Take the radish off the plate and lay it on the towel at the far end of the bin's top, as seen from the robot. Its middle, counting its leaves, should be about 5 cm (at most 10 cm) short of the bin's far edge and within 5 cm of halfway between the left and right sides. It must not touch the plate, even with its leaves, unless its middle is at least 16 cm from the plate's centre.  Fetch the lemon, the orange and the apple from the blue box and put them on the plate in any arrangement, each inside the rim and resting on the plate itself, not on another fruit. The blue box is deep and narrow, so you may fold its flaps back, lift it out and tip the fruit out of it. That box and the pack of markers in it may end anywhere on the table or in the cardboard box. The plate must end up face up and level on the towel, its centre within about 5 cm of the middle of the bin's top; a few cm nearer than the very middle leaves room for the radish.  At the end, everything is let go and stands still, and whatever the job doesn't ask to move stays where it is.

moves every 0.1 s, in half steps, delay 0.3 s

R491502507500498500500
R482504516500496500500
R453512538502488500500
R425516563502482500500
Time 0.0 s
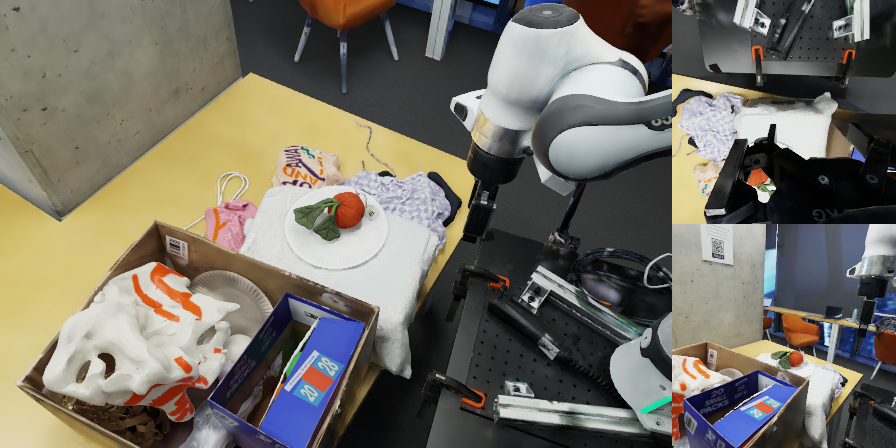C552 R557661377497600496467495406089e657551327

R398522588502474498500
R382530604502472496500
R371536610502470496500
R364540613502468496500
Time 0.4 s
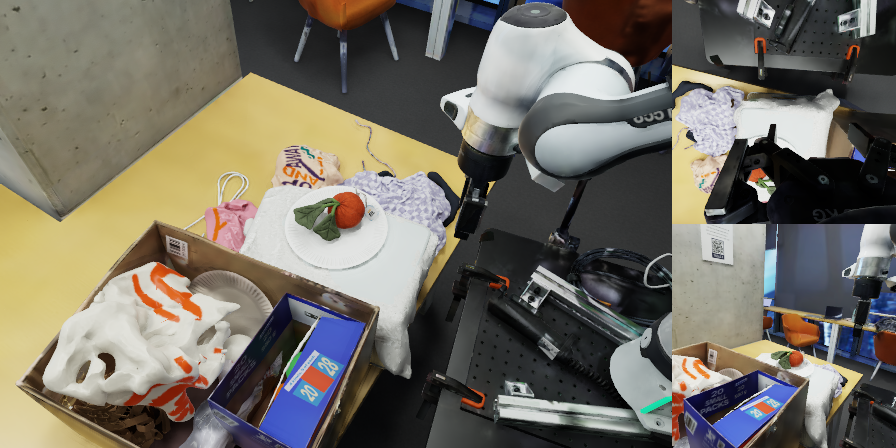C552 R551662382496600496473495404089e649550331

R362540613502468496500
R360536613502468498500
R359534611502468498500
R361532611502468498500
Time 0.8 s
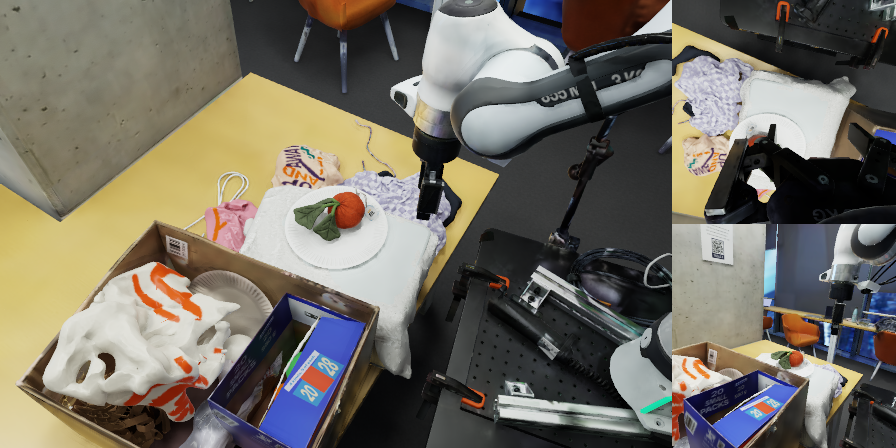C552 R535666396498600498487498401089e629551340

R369530604502470498500
R380528597500472498500
R407520579498478498500
R429514561498482498500
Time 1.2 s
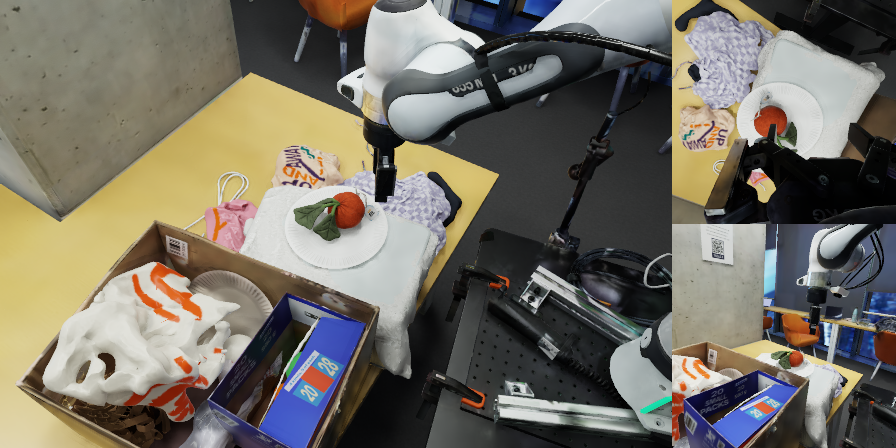C552 R517671410499600501502501400089e610557349

R454504540496488498500
R471496522496492499500
R482492512496496499500
R489490507
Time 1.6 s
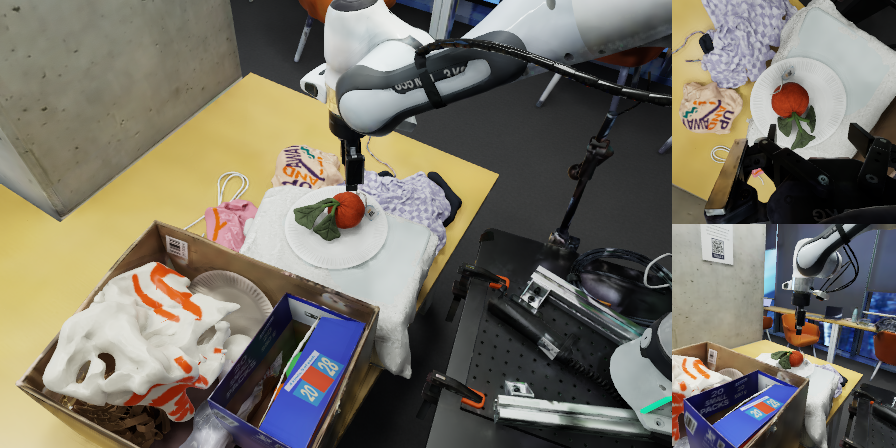C552 R506675420500600502511502401089e599564355

R493490505
R493492505
R495494505
R496498503
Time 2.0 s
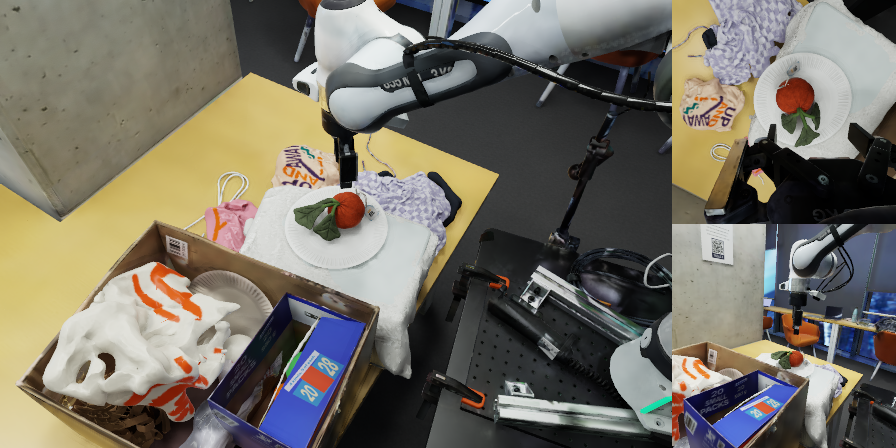C552 R504675421501600502512501401089e597566356

hold
hold
hold
hold
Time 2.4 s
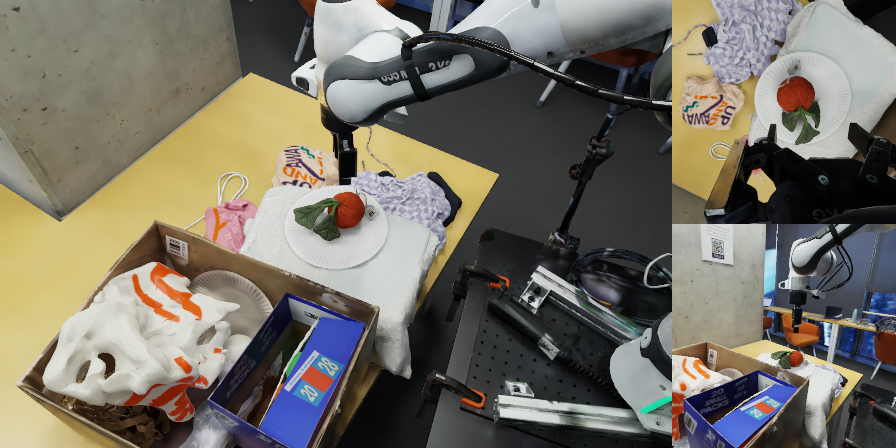C552 R504674422500600500512500401089e596567357

hold
hold
hold
R499502504500506500500
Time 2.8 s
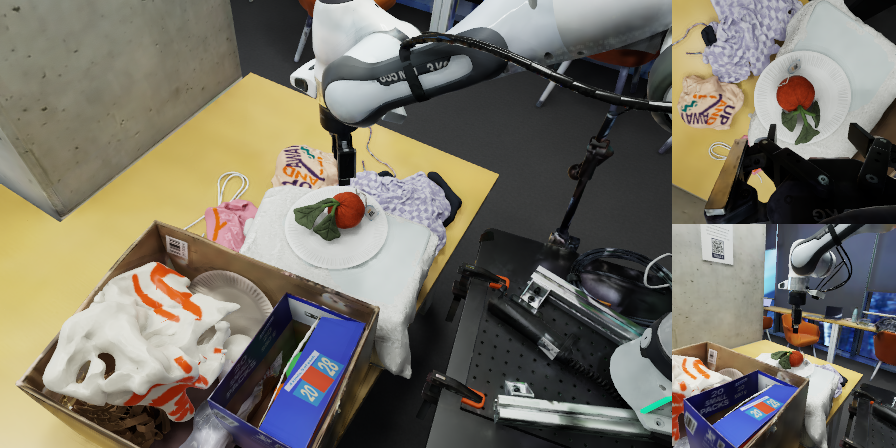C552 R504674421500600500512500401089e596567357

R499506510500512500500
R493516525500532500493
R487526539500552500493
R481536554502568500488
R476542563502578498494
R473546569502582498489
R471546571502586498494
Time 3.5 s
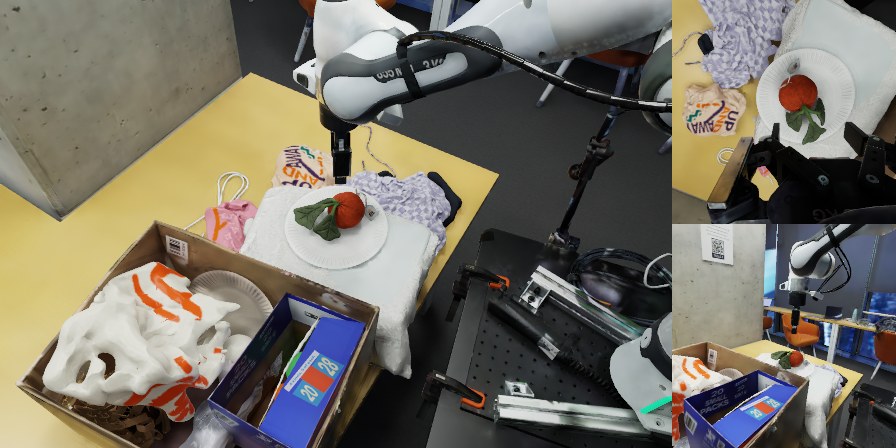C552 R503676425499600499494499400080e594569359

R469546571502586496487
R469544571502586496492
R469542571504586497487
R468542573504586497493
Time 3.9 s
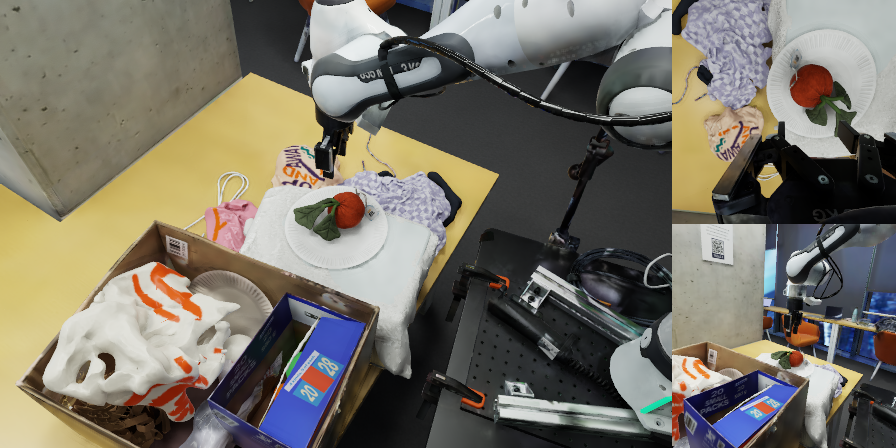C552 R500683434499600498455498411068e588576363

R470542573504586497489
R468542573502586496493
R472560563502576496492
R475580553505566495500
